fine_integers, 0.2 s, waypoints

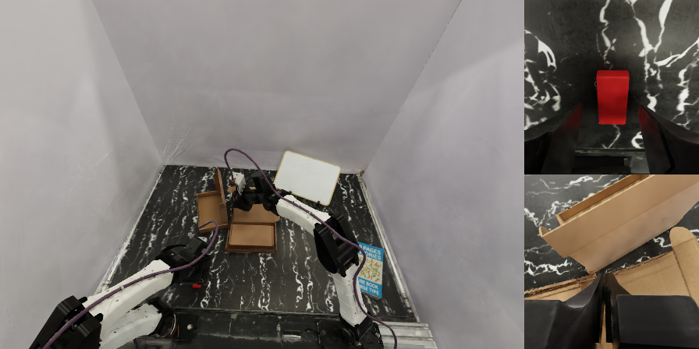R 412 119 145, 23 86 -46, 96 -26 -1, 3. L 148 235 25, 31 0 -95, -1 -100 -1, 57. Camera -104 6 887, 68 0 -73, 3 -100 3
41219,11950,14535,-17917,-13575,-10779,284,14836,23466,2525,-30952,181,-4969,5698

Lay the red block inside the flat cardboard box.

41222,11952,14539,-17915,-13575,-10782,144,15157,23270,2173,-31023,367,-5289,5810
